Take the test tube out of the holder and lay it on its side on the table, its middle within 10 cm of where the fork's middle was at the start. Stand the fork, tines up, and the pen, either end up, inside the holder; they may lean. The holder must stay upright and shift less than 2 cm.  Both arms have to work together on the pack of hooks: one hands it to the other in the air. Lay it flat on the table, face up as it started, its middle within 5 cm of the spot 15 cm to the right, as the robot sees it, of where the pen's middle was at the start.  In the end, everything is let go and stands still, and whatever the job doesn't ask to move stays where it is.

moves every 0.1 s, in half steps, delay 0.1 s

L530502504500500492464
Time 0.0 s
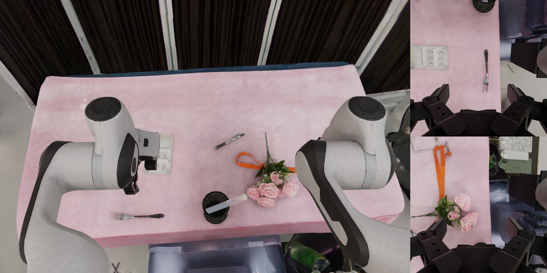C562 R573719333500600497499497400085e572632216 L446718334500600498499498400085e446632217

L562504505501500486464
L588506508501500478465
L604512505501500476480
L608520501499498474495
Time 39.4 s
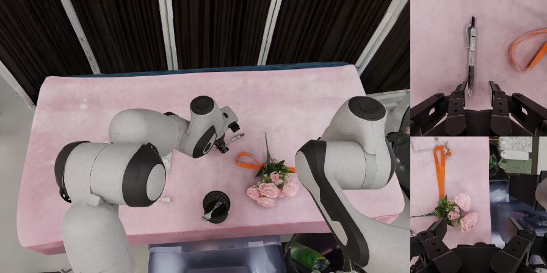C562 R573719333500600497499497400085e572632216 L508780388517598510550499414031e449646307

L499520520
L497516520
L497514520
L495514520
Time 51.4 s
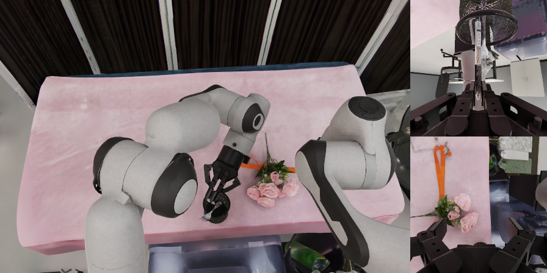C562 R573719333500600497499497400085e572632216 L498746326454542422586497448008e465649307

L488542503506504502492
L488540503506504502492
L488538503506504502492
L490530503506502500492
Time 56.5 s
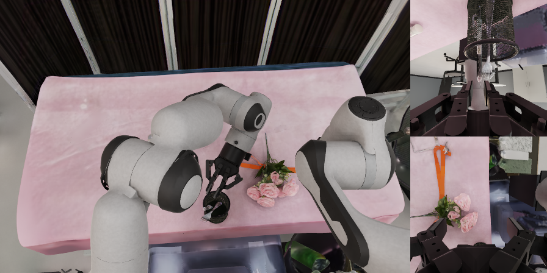C562 R573719333500600497499497400085e572632216 L500750333453545424585499447019e467653310

L473502591520486495540
L444522581522484495540
L430534571524482493540
L423538564528482491529
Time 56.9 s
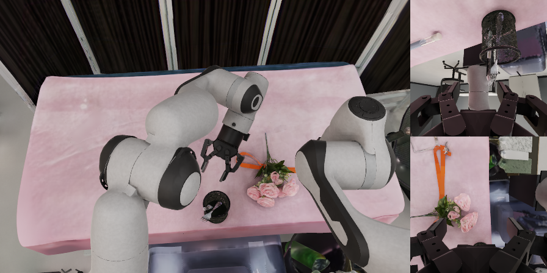C562 R573719333500600497499497400085e572632216 L498747346458554427588503452063e466653311

L421536558531484490516
L421532550531486490500
L420532546533488490500
L420536546533488490500
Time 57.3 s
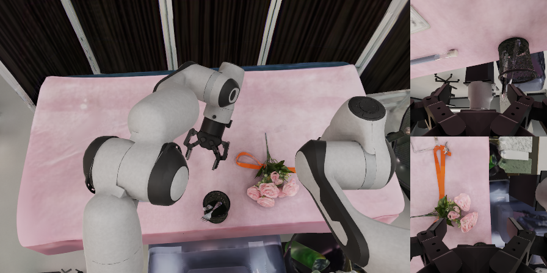C562 R573719333500600497499497400085e572632216 L488752357469566432592504462085e459651311

L422538542532488492500
L422544542532486492500
L422548542532486492500
L424548540532488492500
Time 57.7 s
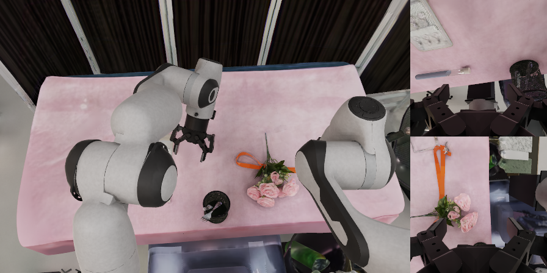C562 R573719333500600497499497400085e572632216 L478758366478578442595505470085e454647308

L424550540532488492500
L426550540532486492500
L428550538530486492500
L428552536530486492500
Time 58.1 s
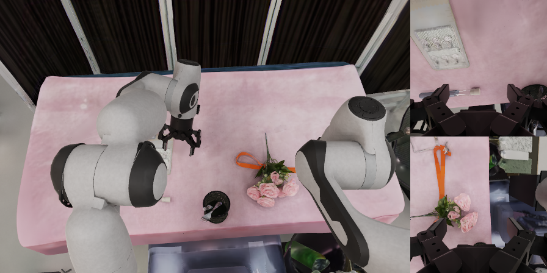C562 R573719333500600497499497400085e572632216 L468765374486588454598505479085e449645306

L430556537530486492500e483490487
L432556535530486492500e482492491
L438554533530486492500
L449548527527486489500
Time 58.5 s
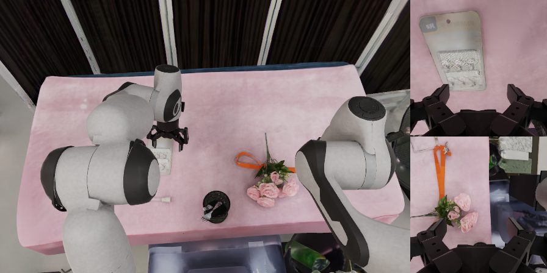C562 R573719333500600497499497400085e572632216 L458773382491594468599504486085e446645305

L459542522523486489500
L467538516519486489500
L475532511514488491500
L486532503508492492500
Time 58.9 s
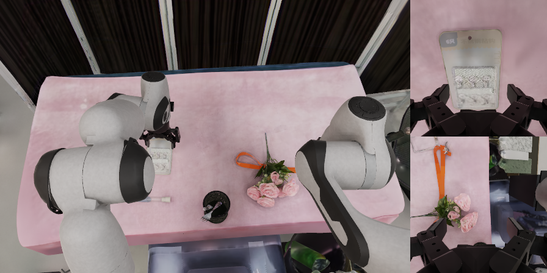C562 R573719333500600497499497400085e572632216 L451779387495598479600503492085e443645305

L492534498504494494500
L498536496502496494500
L498538496502496494500
L498538496502496494500
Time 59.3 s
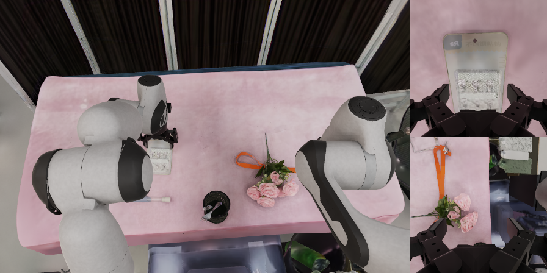C562 R573719333500600497499497400085e572632216 L450781387496598481600502493085e443645306

L496538496500496494500
L496536496500496494500
L496532498500496496500
L496528498502496496500
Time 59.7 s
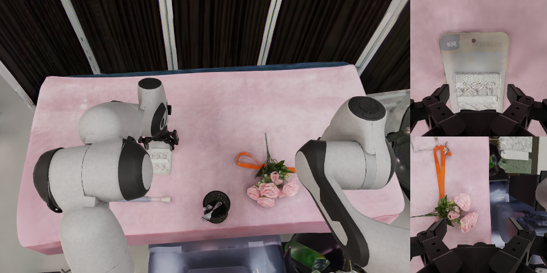C562 R573719333500600497499497400085e572632216 L450784386497598481600502493085e442646307

L496522498502496496500
L494520498500496496500
L494518498
L494518498
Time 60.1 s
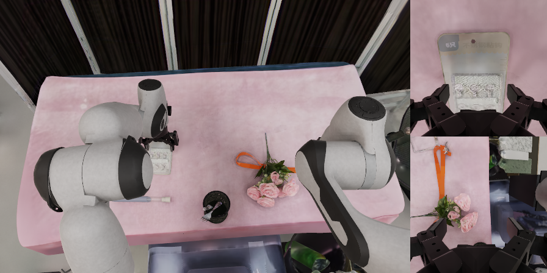C562 R573719333500600497499497400085e572632216 L450785386497598482600501493085e442646307

L496516498
L500512500
L502506500
hold
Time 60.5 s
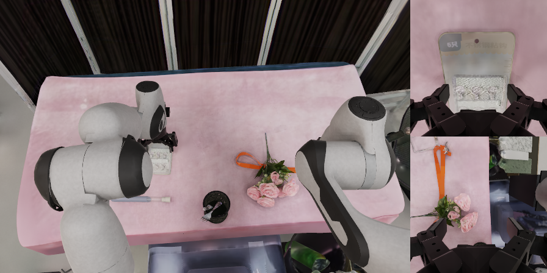C562 R573719333500600497499497400085e572632216 L450787386499598481600500495085e442647308

hold
L502496502
L502496502
L502496502
L502496502
L502496502
L502496502
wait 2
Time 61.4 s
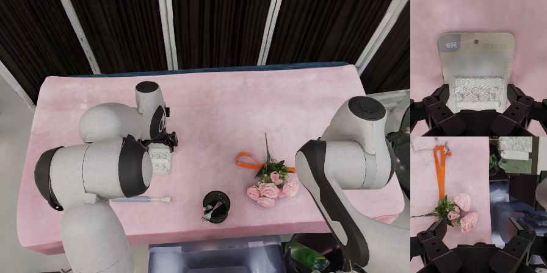C562 R573719333500600497499497400085e572632216 L450787386499598482600500495085e442647308

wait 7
L498500498
L498502500
L498506500
L498508500
L498510500
L498512500
L498512500
L498512500
L498512500
L498512500
L498512500
L498510500
L498508502
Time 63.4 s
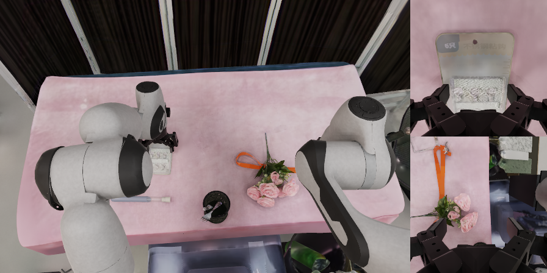C562 R573719333500600497499497400085e572632216 L450788386499598481600500495085e442648309

L498504504
L498500506
L498500506
L498500506
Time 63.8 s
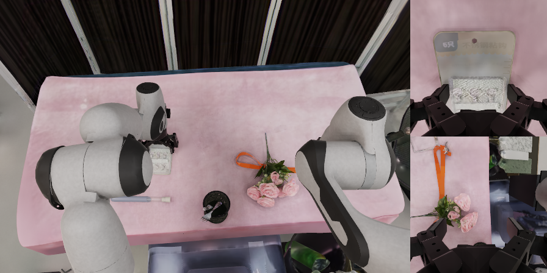C562 R573719333500600497499497400085e572632216 L450788386500598481600499495085e442648309

L498500504
hold
hold
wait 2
L500500500500500500482
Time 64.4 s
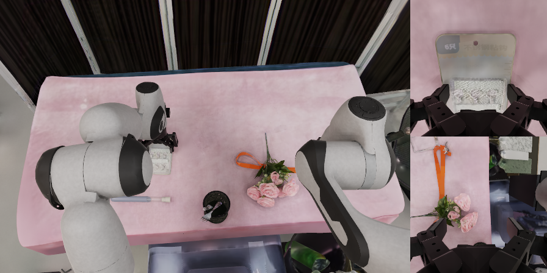C562 R573719333500600497499497400085e572632216 L450788386500598482600499495085e442648309

L500500500500500500482
L500500500502500500482
L500502498500500500491
L500502496500500500491
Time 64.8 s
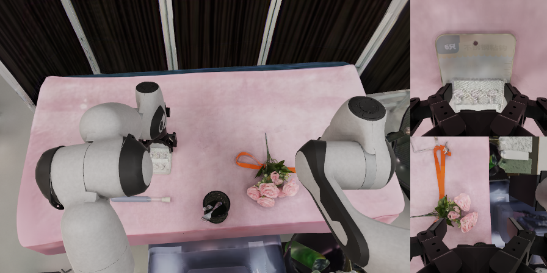C562 R572719333500600497499497400085e572632216 L450788387500598482600499495075e442648309

L500502496500500500491
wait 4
R473506513502508502500 L500488498
R447510525504516506500 L500476498
R422516538506524508500 L500464496
R405522547505528510500 L504446498500496500490
R397530551503530510500 L510426499500492500490
R399532553503530512500 L514412497500488500490
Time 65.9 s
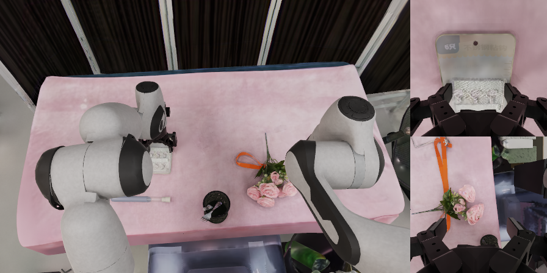C562 R564720336497600500489500401085e572631218 L450787387499598482600500495075e442648309

R401534555501530512500 L530410494498478500490
R401532555501530512500 L544414492498470500490
R403532555501530512500 L555422491496464500490
R401532557503530512500 L559430491496462498490
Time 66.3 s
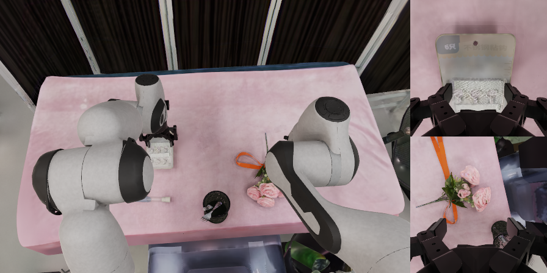C562 R551724342493600504475502403085e570628225 L452779389500599483600501504075e443644305

R399536557503530512500 L561434491496460498490
R401538555503530514500 L558436493496460498490
R401542553503530514500 L558438495496458498490
R401544553503532514500 L562438497496458498490
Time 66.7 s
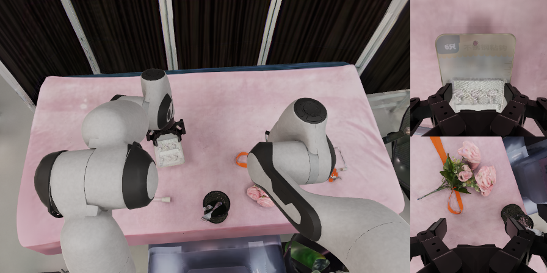C562 R539729348489599508462504408085e569626233 L460773389503599484597501522075e446642302

R403546553501530514500 L562440497498460498490
R401550551501530514500 L564444497498460498490
R401552553501530514500 L566446495496460496490
R401554551501530514500 L566450495496460496490
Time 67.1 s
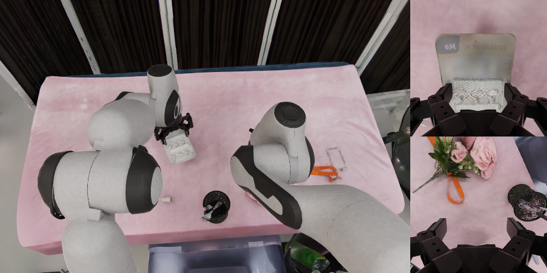C562 R528735354486598513449504414085e567625242 L468768390506599485591501541075e448640300

R401556551501530514500 L568454495496460496490
R401560549503532516500 L570458498496460498490
R405560549503530516500 L570460498496460498490
R407560553503528514500 L552464497496472498490
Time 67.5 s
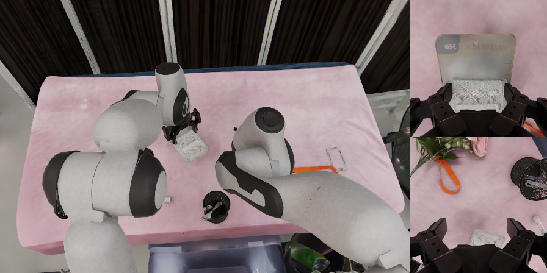C562 R516743360483597518436503423085e564625254 L477766390509599486582500557075e451640300

R413556554501524510500 L534468496498482496490
R419550554502522508500 L518470495498490496490
R434540547500516508500 L508472494498492496490
R444530545500510506500 L508472496498494496490
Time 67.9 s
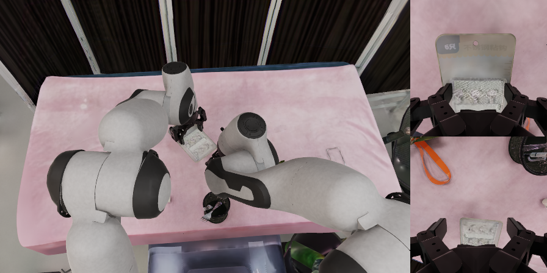C562 R506750365482596522427502431085e562626266 L481765390510599487577501563075e452640299

R452522542500506504500 L508472496498494496490
R456516540 L506474494
R460514538 L502480494
R464514532 L502488494
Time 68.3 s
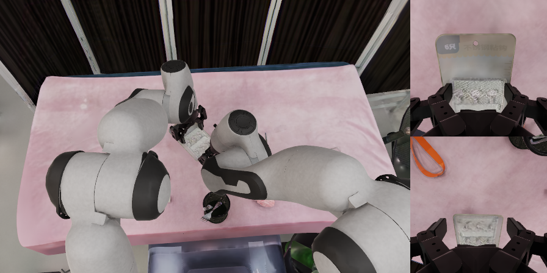C562 R501752369481596522425501433085e561628274 L482763390511599487576500565075e452639299

R468514530 L500496496
R471516529 L500504496
R471516527 L500506498
R471516527 L500506498
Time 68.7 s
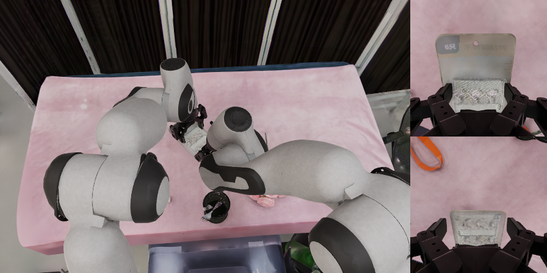C562 R499753372481596522425500434085e561630278 L482761390512598487576500565075e452638297

R475514523 L500506500
R479512519 L500506500
R483510515 L500506500
R485508513 L500506500
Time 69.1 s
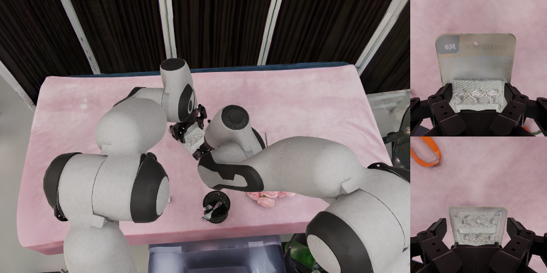C562 R497754374481596522425500434085e560630280 L482761389512598486576500565075e452638297

R487506511 L500504502
R490504507 L500504502
R494504504 L500504504
R498500502 L500504504
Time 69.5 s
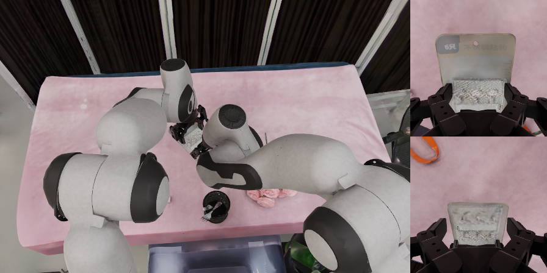C562 R495755375480595522425500434085e560631282 L482761389512598486576500565075e452638297

L502502504
R502496498 L502502504
R502496498 L502502504
R502498498 L502502504
R502498498 L502500504
R502498498
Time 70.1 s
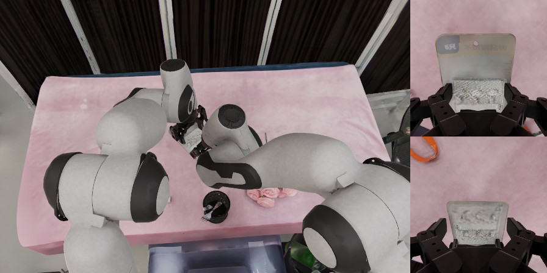C562 R495755376480595522425500434085e560632283 L482762389512598486576500565075e452639298

R502498498
R502498498
R502498498
R504498498
R502498498
R502498498
R502498498
R502498498
R504498498
R502498498
R502498498
R502498498
R502506500
R502512502502502502500
R500518504
R500524504
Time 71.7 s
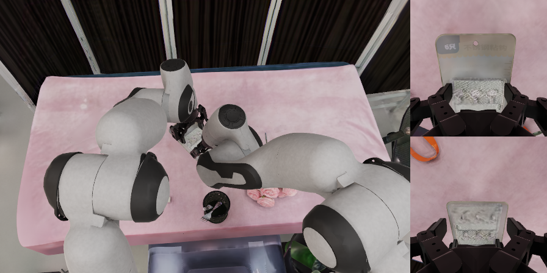C562 R495755376480595523425500434085e560632283 L482761389512598487576500565075e452639298

R498524504
R492528504
R490532505
R488532505
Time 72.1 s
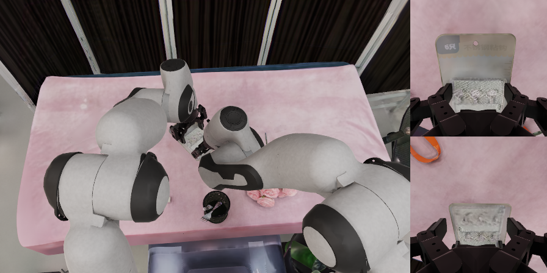C562 R496756376480595524424501435085e560632283 L482761389512598487576500565075e452639298

R488528505
R488524505
R490520507
R490518507
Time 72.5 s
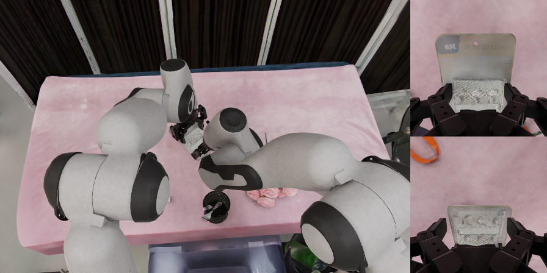C562 R496758376480595524424501435085e559632284 L482761389512598487576500565075e452639298

R490518507
R490516507
R490512507
R492506508
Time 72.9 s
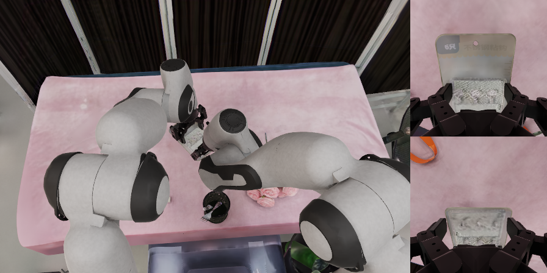C562 R495760376480595524424500435085e559633285 L482761389512598487576500565075e452639298

R496500506
R498496504
R502496500
R502496498
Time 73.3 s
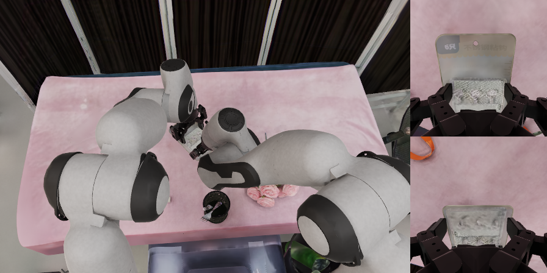C562 R494760377479595523424500435085e559634287 L482761389512598487576500565075e452639298

R504498496
R504498496
R504498496
R504498496
R504498496
R504498496
R504498496
R504498496
R504498496
R504498496
R502498496
R502498496
R502498496
R502500496
R502502496
R502504496
R500506498
R500506500
R498508500
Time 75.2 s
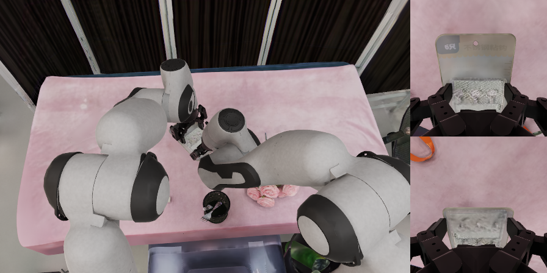C562 R495761377480595523425500434085e559634287 L482761389512598486576500565075e452639298

R498506502
R496506502
R494504504
R494504504
R494504504
R494502504
R494502504
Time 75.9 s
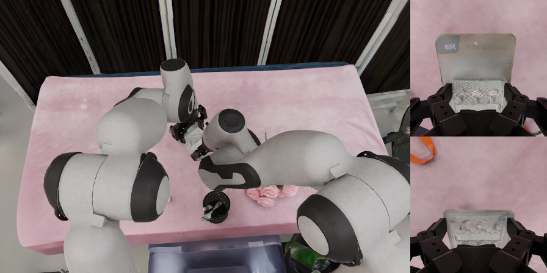C562 R495762376480595523425500434085e559634287 L482761389512598486576500565075e452639298

R494502504
R496504504
R498504504
R498506502
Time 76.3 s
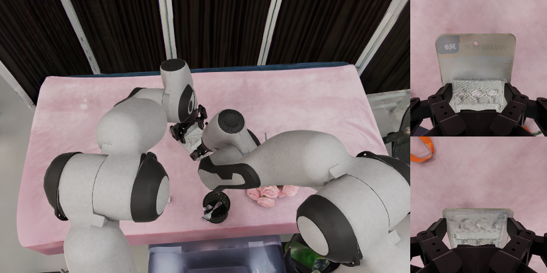C562 R495761377480595524424500435085e558634287 L482761389512598486576500565075e452639298

R498506502
R498506502
R498504502
R498504502
hold
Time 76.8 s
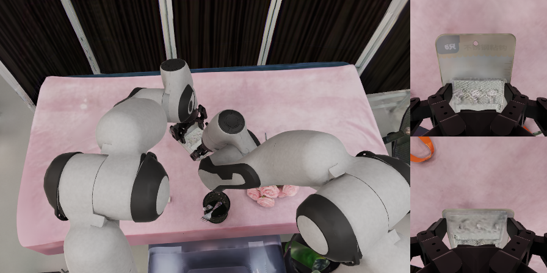C562 R495762377480595524424500435085e558634287 L482761389512598486576500565075e452639298

hold
hold
hold
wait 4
R500498502500500500486
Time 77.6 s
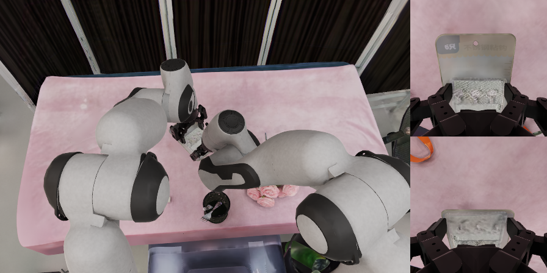C562 R495762377479595524424500435085e558634288 L482761389512598486576500565075e452639298

R500500500500500500486
R500500500500500500487
R500500498498500500493
R500500498498500500493
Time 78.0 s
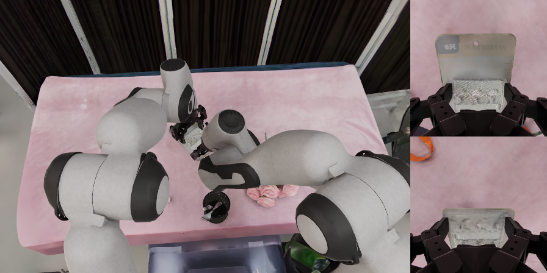C562 R495762377479595524424500435079e558634288 L482762389512598486576500565075e452639298

R500500498498500500493
hold
hold
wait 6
L500500500500500500514
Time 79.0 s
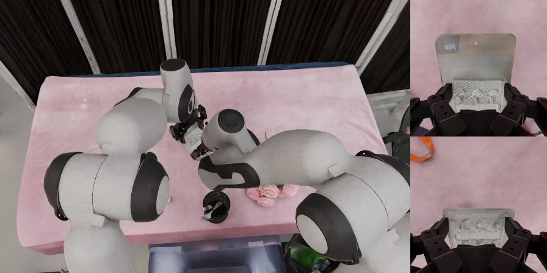C562 R495762377480595523424500435079e558634288 L482762389512598486576500565075e452639298

L500500500500500500510
L500500500500500500510
hold
hold
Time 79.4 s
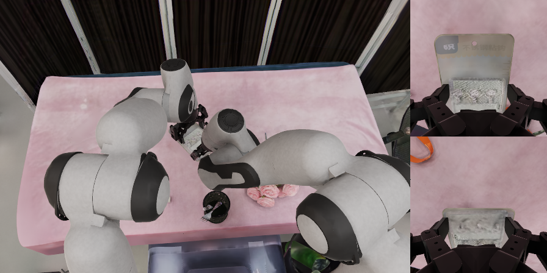C562 R495762376480595523424499435079e558634288 L483761389512598486576500565085e452639298

hold
hold
hold
hold
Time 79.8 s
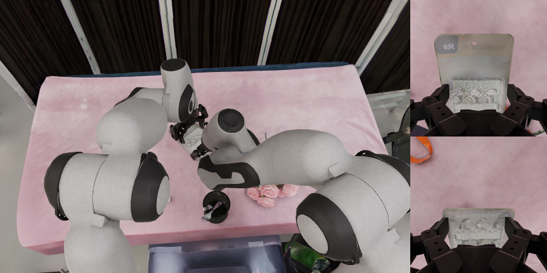C562 R495762376480595522424499435079e558634288 L483761389512598486576500565085e452639298

hold
hold
L494474504
L490448507
L471426513502500502500
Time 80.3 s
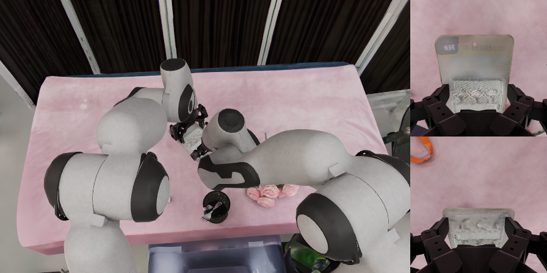C562 R495762377480595523424499435079e558634288 L482761390512598486576500565085e452638298

L453410514504500504500
L456426506
R517500485502500500460 L442432503506502504500
R534500468 L432438503506502506500
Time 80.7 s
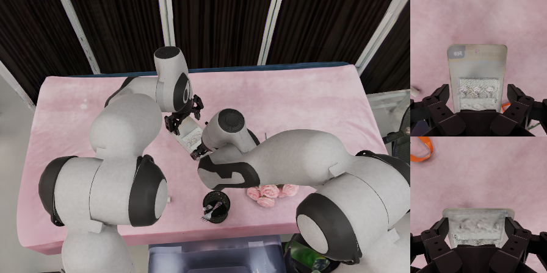C562 R495762377479595523424499435079e559634288 L478751393511599488575500566085e451637295

R542500460 L434448501506502506500
R565492473500496498490 L430448502506504508500
R584482492500492496490 L428446502508504508500
R596472511502490496490 L430444502507504510500
